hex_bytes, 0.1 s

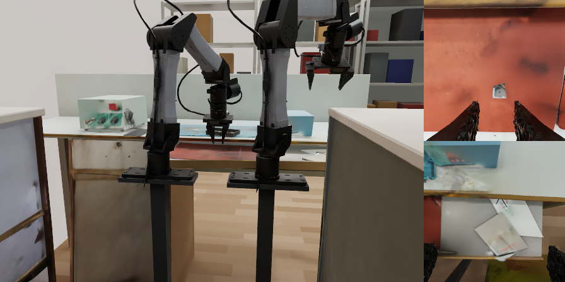R 374 45 1062, 4 88 48, 99 2 -12, 94. L 23 242 1116, 0 99 14, 99 2 -15, 32. Camera 300, 0 21 98, 100 0 0

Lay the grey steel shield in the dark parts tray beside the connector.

8008008008008008000007ED7FC8237FF7F67FCA76
